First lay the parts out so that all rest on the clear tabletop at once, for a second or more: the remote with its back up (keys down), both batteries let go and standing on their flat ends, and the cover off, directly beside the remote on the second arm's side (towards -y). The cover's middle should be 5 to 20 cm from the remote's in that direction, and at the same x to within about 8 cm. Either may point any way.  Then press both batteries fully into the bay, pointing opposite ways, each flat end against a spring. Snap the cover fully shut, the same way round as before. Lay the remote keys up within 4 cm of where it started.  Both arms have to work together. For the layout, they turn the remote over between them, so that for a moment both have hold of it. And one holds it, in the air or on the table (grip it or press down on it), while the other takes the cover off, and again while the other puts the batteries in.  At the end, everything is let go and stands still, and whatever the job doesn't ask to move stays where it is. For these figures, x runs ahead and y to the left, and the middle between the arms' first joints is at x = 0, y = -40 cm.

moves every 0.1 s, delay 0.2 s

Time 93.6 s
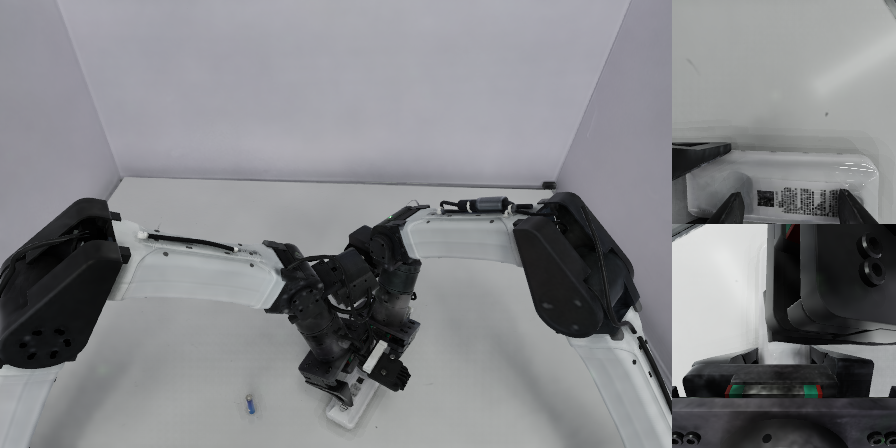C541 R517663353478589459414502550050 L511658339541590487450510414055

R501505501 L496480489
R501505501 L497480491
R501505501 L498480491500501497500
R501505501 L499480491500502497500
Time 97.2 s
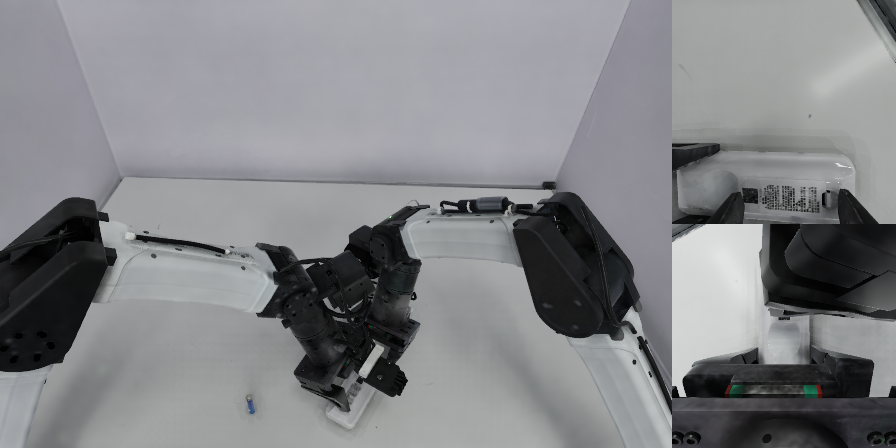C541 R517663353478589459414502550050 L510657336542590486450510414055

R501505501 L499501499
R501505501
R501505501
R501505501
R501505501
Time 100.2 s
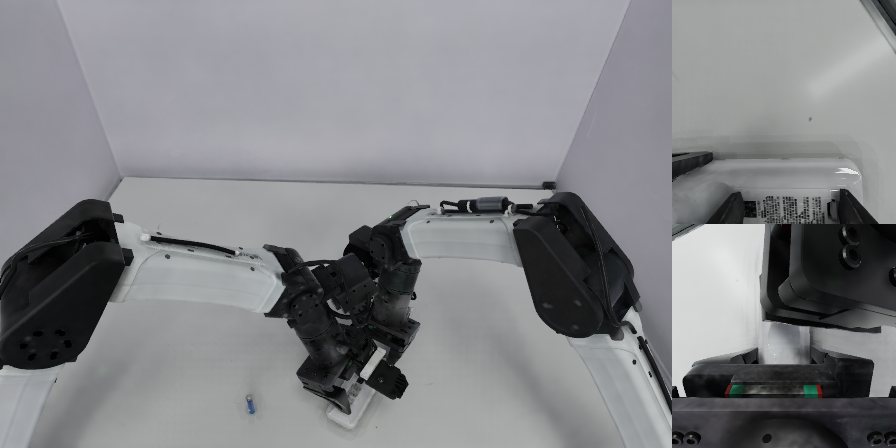C541 R517663353478589459413502550050 L510659336541590483447508416055

R501505501 L502500507503498499500
R501505501 L502500507503499499500
R501505501 L502500507503499499500
R501505501 L502500507503499499500
R501505501 L502500507503499499500
R501505501 L502500507
R501505501 L502500506
R501505501 L502500506
R501505501 L502500506
R501505501 L502500506
R501505501 L502500506
R501505501 L502500506
R501505501 L502502507501498499500
R501505501 L502504507500498499500
R501505501 L502506507497497499500
R501505501 L502507507495497499500
R501505501 L502507507493497499500
R501505500 L501508506493497499500
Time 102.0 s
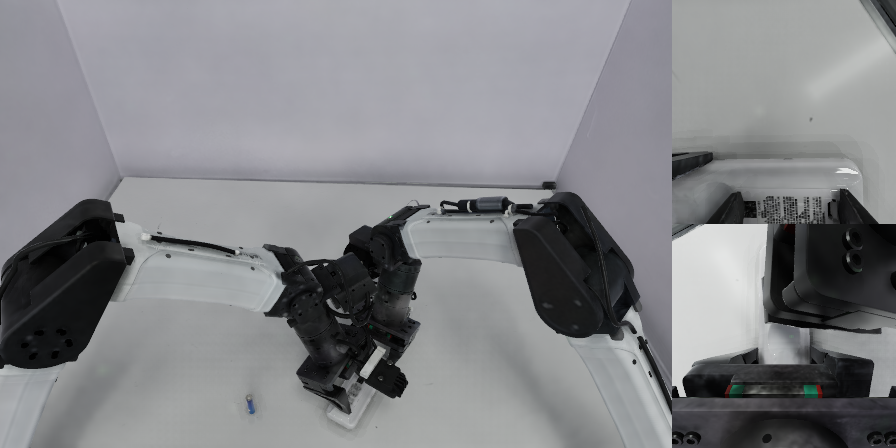C541 R517663353478589459413502550050 L510660337541589482448507415055

R500505500 L500508505493496500500
R499505499 L498508503492496500500
R499505499 L497508502492495501500
R499505499 L497508501491495501500
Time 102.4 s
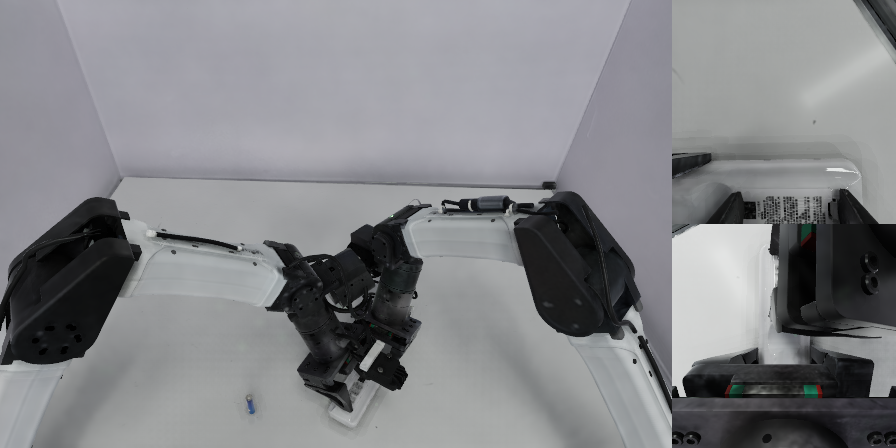C541 R518663354478589459413501549050 L511659337543587477448503414055

R499505498 L496508501491495502500
R499505499 L496508501491495503500
R499505499 L496508501493495504500
R499505498 L496509501494496504500
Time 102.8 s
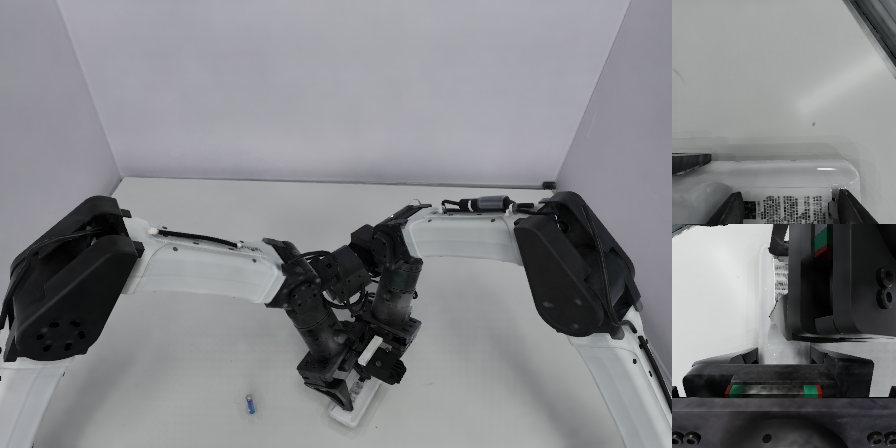C541 R518663354478589459413501549050 L511659337546585473449500414055

R499505498 L496509501496496504500
R499505498 L495509500496496504500
R499505498 L495510501497496504500
R499505498 L495510501497497504500
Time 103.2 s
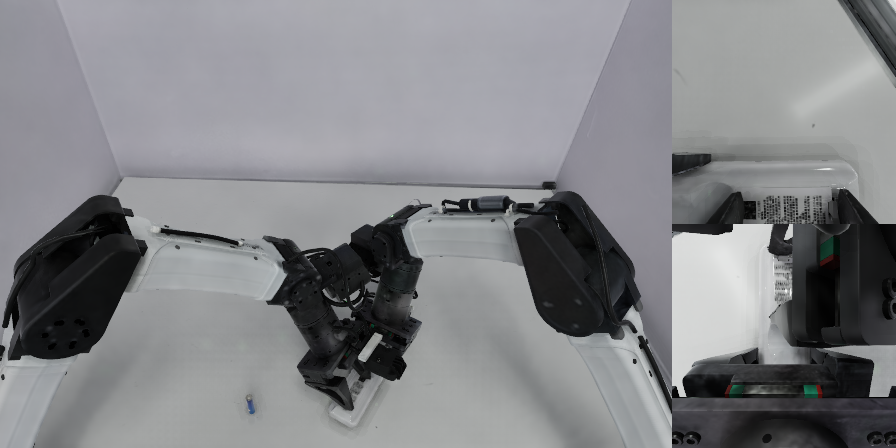C541 R518663354478589459413501549050 L511659337546584471450497413055

R499505498 L495510500497497504500
R499505498 L495510501497497504500
R499505498 L495510501497497504500
R499505498 L495510501497497504500
R499505498 L495510500497497504500
R499505498 L495510500497497504500
R499505498 L495510501497497504500
R499505498 L495510501497497504500
R499505498 L495509501497497504500
R499505498 L496504500500497502507
R499505498 L497499499502497501508
R499505498 L496499499502497501506
R499505498 L495498496
R499505498 L495494495502498501500
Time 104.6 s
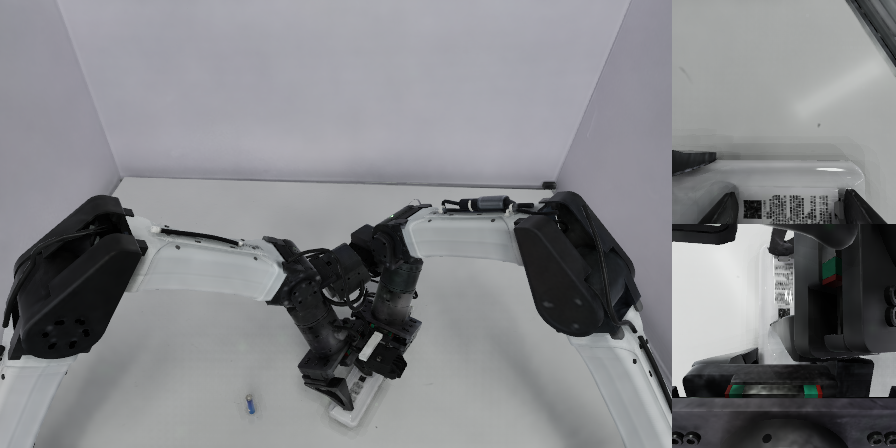C541 R518663354478589459413501549050 L511659338547584472451498413062

R499505498 L495489495503498501500
R499505498 L494484495503498500500
R499505498 L494479494503498500500
R499505498 L494479494
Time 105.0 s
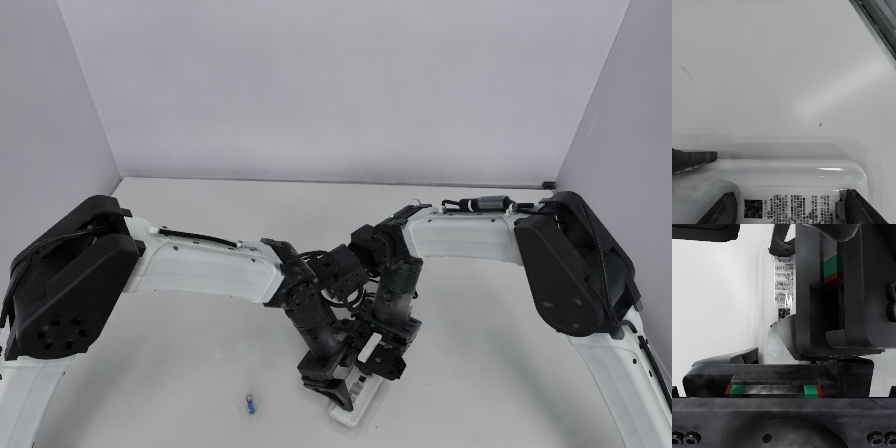C541 R518663354478589459413501549050 L511659338547584474451500413063

R499505498 L494479494
R499505498 L495479494
R499505498 L495479494
R499505498 L495480494
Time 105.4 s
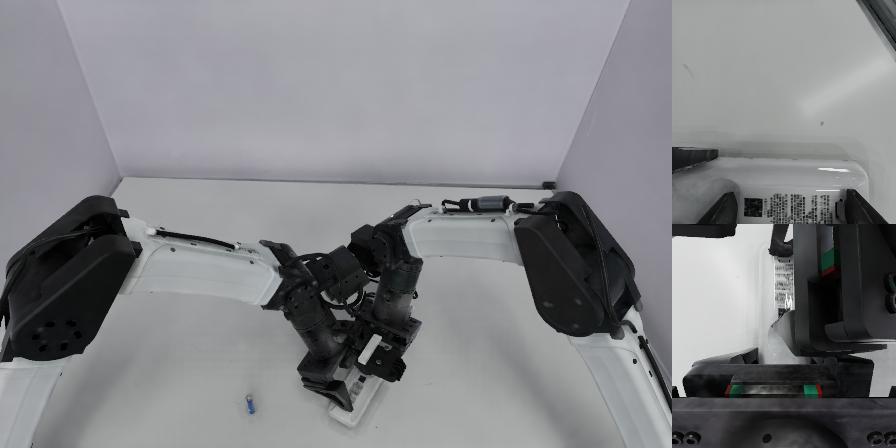C541 R518663354478589459413501550050 L511659338547585476452502412063

R499505498 L496483493
R499505499 L496490492
R499505498 L497499491496502501500
R499505498 L496507489494502503500
